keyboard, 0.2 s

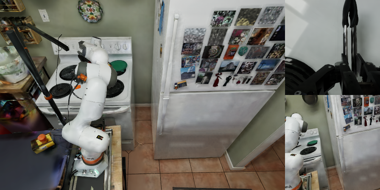R -464 852 1057, -34 92 -22, -54 1 84, 20. Camera 925, 0 72 70, 100 0 0

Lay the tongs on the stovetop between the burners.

> a6 f19 w2 q1 x20
